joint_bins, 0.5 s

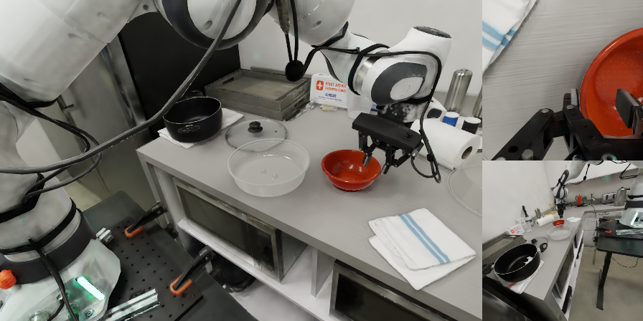R joints -28 57 9 -76 0 129 -24, 678 -231 95, -1 16 -99, -2 99 16, 39. Camera 41 -464 578, 52 64 -57, 71 -69 -12

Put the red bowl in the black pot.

128 130 129 130 127 128 128 121
